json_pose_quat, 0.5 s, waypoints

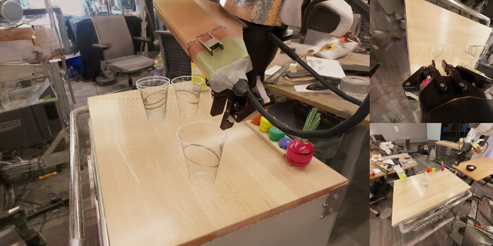R 477 -166 160, 14 32 -94, 33 88 35, 28. Camera 180 -361 334, 65 60 -47, 67 -74 -3
{"arm": {"position": [0.477, -0.166, 0.160], "rotation": [0.039, 0.177, 0.968, 0.175], "gripper": 0.028}}

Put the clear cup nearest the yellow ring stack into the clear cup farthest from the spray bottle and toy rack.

{"arm": {"position": [0.464, -0.178, 0.151], "rotation": [0.027, 0.169, 0.970, 0.173]}}
